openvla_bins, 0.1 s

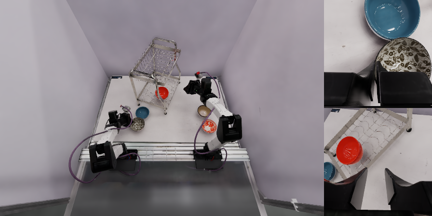R 192 -153 982, -49 -49 72, 87 -18 47, 35. L -243 107 1028, 44 -23 87, 90 17 -40, 4. Camera 982, -2 -52 -86

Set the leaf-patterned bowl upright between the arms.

128 128 128 128 128 128 106 128 126 125 128 128 129 0
